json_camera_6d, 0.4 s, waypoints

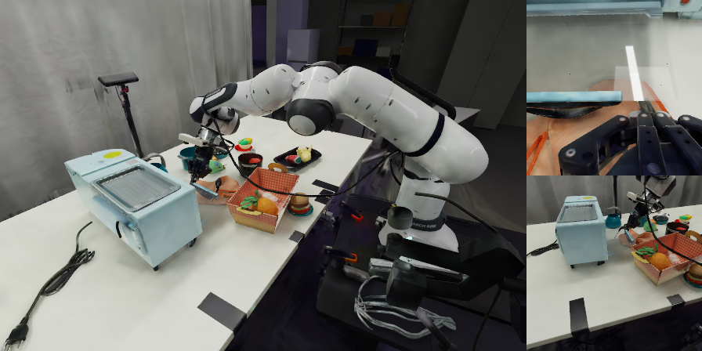R -284 31 1000, -35 93 0, -79 -30 53, 1. Camera 598, 0 -85 -52
{"arm": {"position": [-0.284, 0.031, 1.000], "rotation": [-0.496, -0.190, -0.848, -0.793, -0.300, 0.531], "gripper": 0.001}}

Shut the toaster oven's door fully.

{"arm": {"position": [-0.309, -0.019, 0.942], "rotation": [-0.487, -0.196, -0.851, -0.792, -0.310, 0.525], "gripper": 0.000}}
